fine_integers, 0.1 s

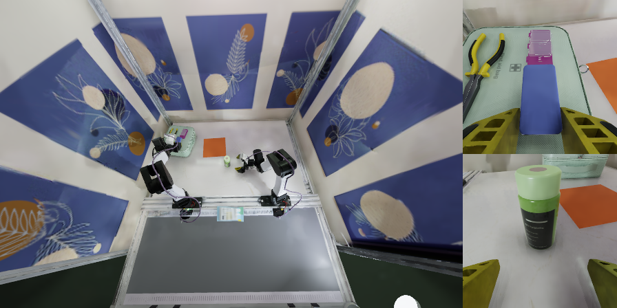R 280 -48 37, 17 93 -32, 98 -18 -1, 89. L 418 410 128, 81 -15 -56, -18 -98 0, 36. Camera -166 -16 942, 51 1 -86, -2 -100 -2
28004,-4780,3711,-16034,-13229,-11329,8881,41833,40960,12813,26928,-2396,14197,3571

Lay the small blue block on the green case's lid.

28003,-4780,3711,-16033,-13229,-11329,9030,41584,40883,12514,26996,-2325,13938,0
